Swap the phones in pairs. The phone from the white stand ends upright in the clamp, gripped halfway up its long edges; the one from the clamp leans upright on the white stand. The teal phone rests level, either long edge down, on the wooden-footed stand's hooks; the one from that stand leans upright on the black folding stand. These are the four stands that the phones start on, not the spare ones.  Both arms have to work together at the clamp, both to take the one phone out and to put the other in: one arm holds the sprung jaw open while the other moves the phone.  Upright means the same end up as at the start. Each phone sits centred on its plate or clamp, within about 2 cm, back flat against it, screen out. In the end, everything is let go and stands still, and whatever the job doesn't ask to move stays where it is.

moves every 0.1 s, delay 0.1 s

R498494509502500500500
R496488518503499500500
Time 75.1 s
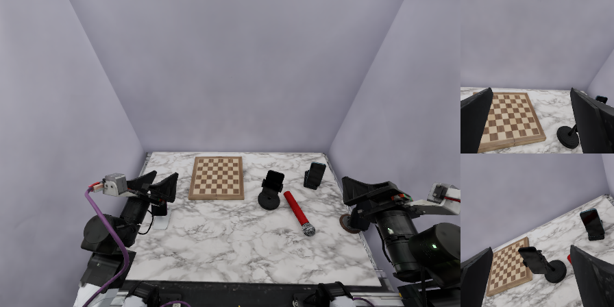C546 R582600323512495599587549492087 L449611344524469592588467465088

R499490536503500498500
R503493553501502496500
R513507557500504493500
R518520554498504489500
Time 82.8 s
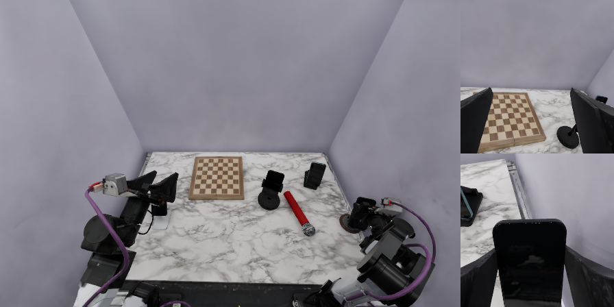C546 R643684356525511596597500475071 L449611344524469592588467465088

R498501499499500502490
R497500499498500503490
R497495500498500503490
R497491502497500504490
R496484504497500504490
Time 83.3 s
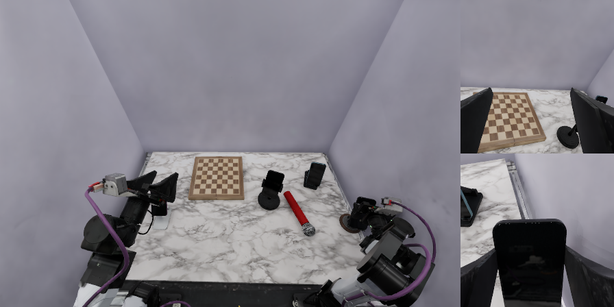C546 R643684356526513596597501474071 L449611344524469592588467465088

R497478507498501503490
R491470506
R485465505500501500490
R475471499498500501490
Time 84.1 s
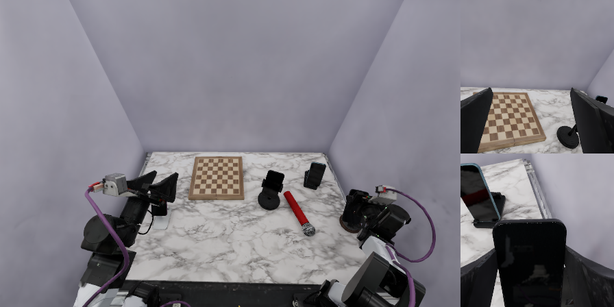C546 R629674358521521596597505477071 L449611344524469592588467465088

R451516477481495506490
R441521473476492504490
R433524469472489503490
R427527466468485501490
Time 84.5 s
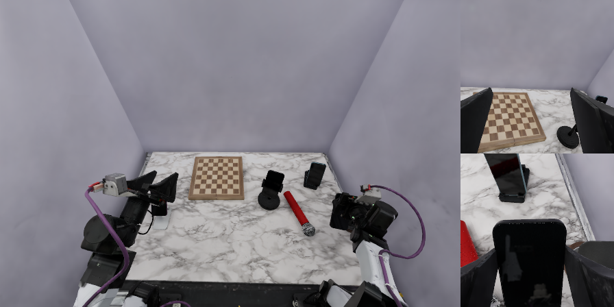C546 R613677354513536592598508483071 L449611344524469592588467465088

R426527463467482499490
R428532460466478496490
R429537457466476494490
R433539456469472491490
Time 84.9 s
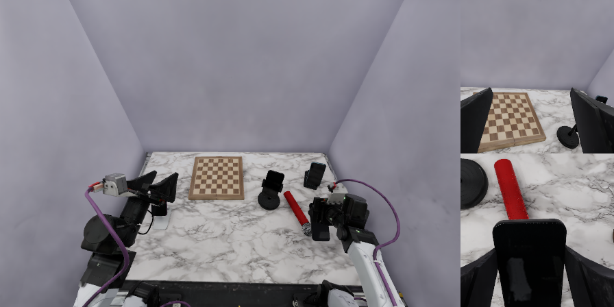C546 R584686346489565575599507509071 L449611344524469592588467465088

R436538458472469488490
R442542462478467486490
R447544468484466485490
R459546475490471487490
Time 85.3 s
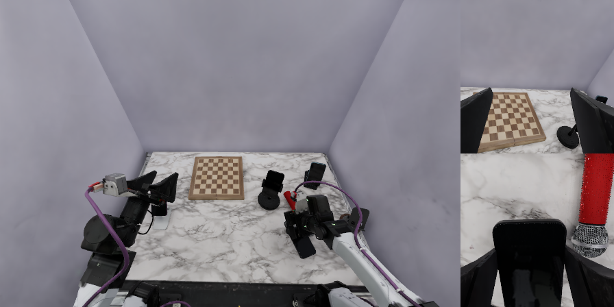C546 R560699335474584547590504543071 L449611344524469592588467465088

R470548479493476489490
R486543488496485493490
R494535497499492496490
R500525502502496499490
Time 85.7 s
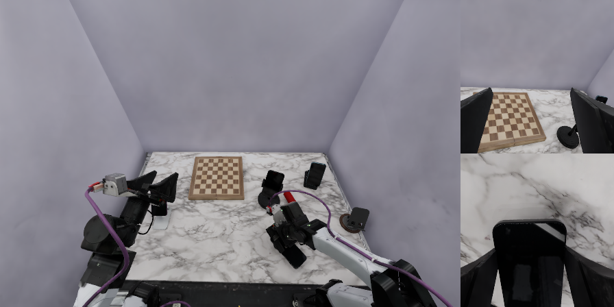C546 R552712329473590534580502560071 L449611344524469592588467465088

R501520501502497499490
R502513500502498500490
R503508500
R503505499
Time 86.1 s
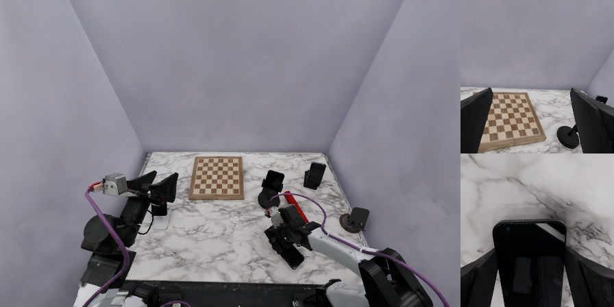C546 R552717330473590535580501560071 L449611344524469592588467465088

R504505497
R505505495
R506506494
R506506494
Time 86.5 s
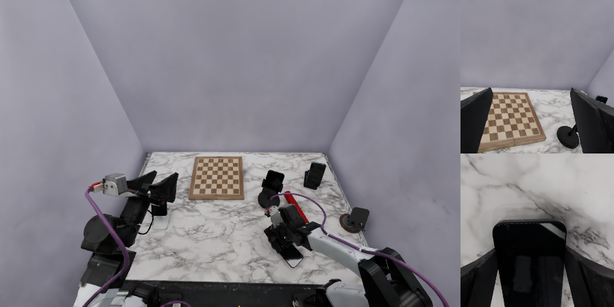C546 R551717331472589536579500561071 L449611344524469592588467465088

R505505494
R503502497
R502500499
hold
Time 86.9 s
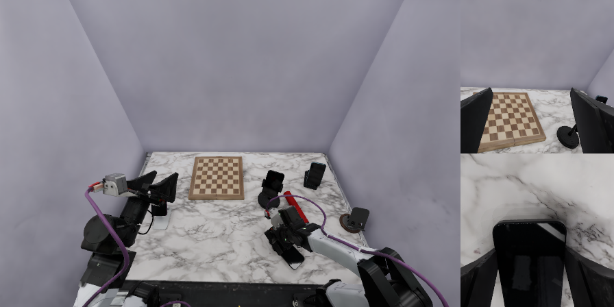C546 R552718330473590535578500562071 L449611344524469592588467465088

hold
hold
hold
hold
R500500499499501500517
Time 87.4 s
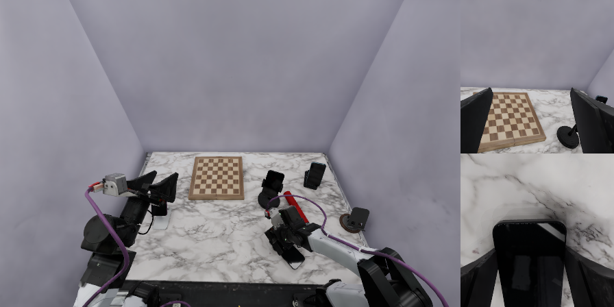C546 R552718330473590535578500562071 L449611344524469592588467465088

R500500499499501500517
R500500499499501500515
hold
hold
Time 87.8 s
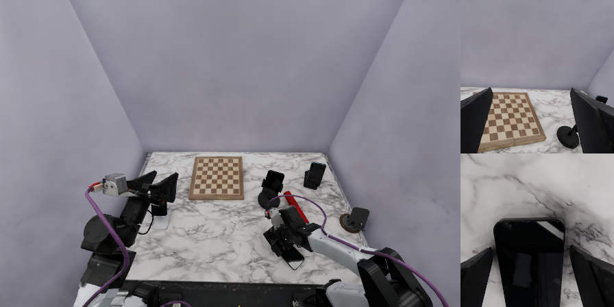C546 R552718330473590535578500562087 L449611344524469592588467465088

hold
hold
R500495499
R501489498
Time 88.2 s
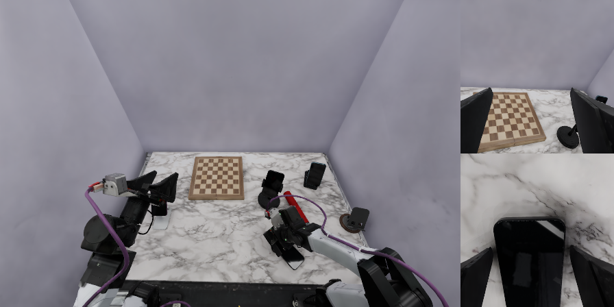C546 R552718329473590535579500562087 L449611344524469592588467465088

R501484497499500500500
R500478499
R502470504501501500500
R504465506502501499500
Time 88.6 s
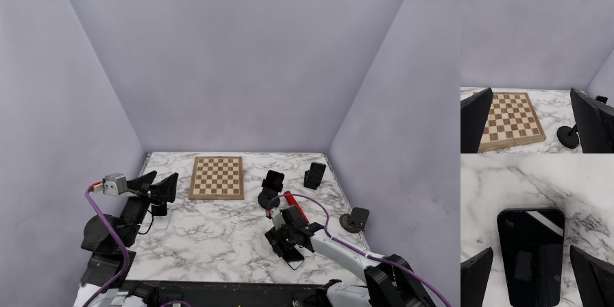C546 R553714328473590534579500562087 L449611344524469592588467465088

R512457521510505500500
R519452534518507500500
R531452553528514501500
R538451568537517501500
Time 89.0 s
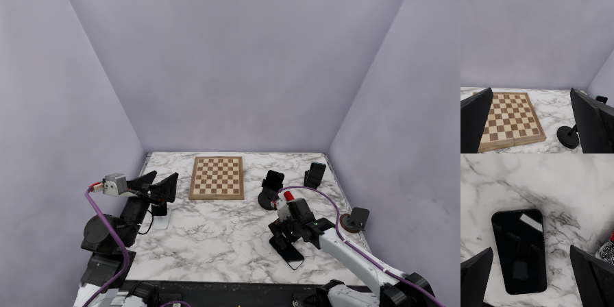C546 R557702334474586545583496556087 L449611344524469592588467465088

R546457578539524504500
R551461582540528507500
R557468580538531509500
R559469579538531510500
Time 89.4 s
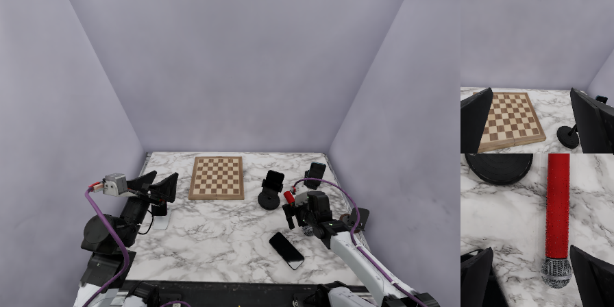C546 R575691355490563577596485524087 L449611344524469592588467465088

R559462582540529508500
R559453584543527506500
R556450583545524502500
R555445581547523500500
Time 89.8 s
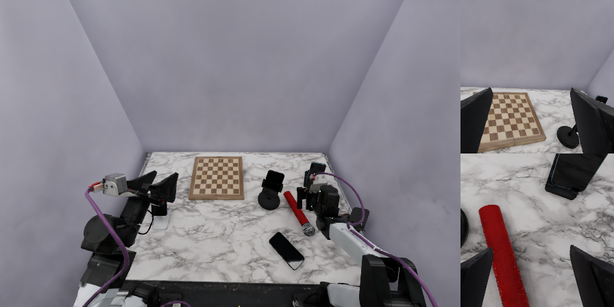C546 R593691375512541590599488492087 L449611344524469592588467465088

R550444576546520498500
R546445569544518498500
R534455556535512498500
R524466546526508499500
